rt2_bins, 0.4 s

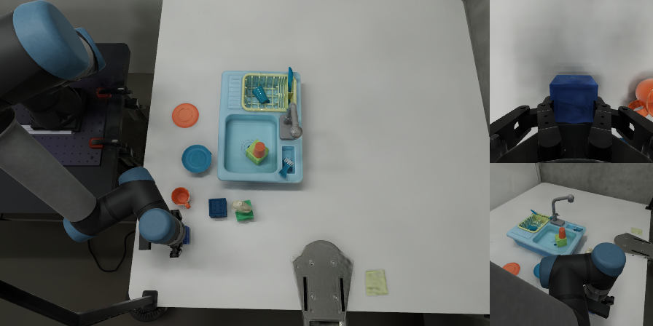R 391 -379 53, 0 0 -100, -7 100 0, 42. Camera 594 -456 1095, -1 29 -96, 100 2 0

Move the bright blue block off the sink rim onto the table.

0 128 128 121 128 128 128 228
